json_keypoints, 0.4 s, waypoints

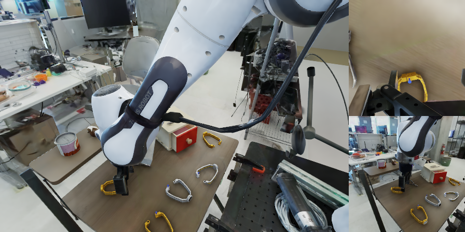R 616 147 58, -4 0 -100, -52 86 2, 89. Camera 272 421 611, 43 -71 -56, -86 -52 0
{"arm": {"points": [621.1, 146.9, 177.8, 644.3, 100.8, 56.5, 588.2, 194.0, 59.2]}}

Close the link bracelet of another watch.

{"arm": {"points": [521.2, 171.8, 187.7, 518.3, 117.9, 67.6, 522.3, 226.6, 67.9]}}
